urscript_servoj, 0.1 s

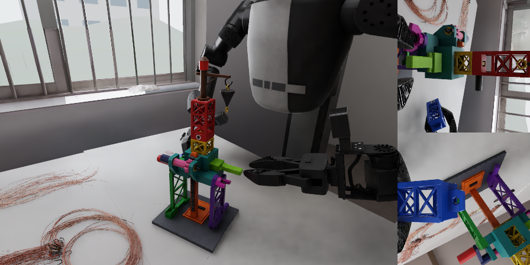R joints 40 -56 18 -106 35 -20 -24, 269 -194 65, 75 60 -27, 51 -28 81, 44. L joints 1 81 -47 -115 45 -26 -21, 317 129 189, 35 -90 -24, -93 -37 1, 36. Camera 712 435 479, -57 -73 -38, -79 61 1
servoj([0.6943, -0.9847, 0.3074, -1.8438, 0.6097, -0.3445, -0.4143]) # right
rq_move(135) # right
servoj([0.0240, 1.4086, -0.8223, -2.0106, 0.7921, -0.4560, -0.3694]) # left
rq_move(156) # left

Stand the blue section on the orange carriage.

servoj([0.6325, -0.7547, 0.4087, -1.8236, 0.4927, -0.3451, -0.4216]) # right
rq_move(176) # right
servoj([0.0222, 1.4071, -0.8203, -2.0078, 0.7963, -0.4540, -0.3652]) # left
rq_move(155) # left
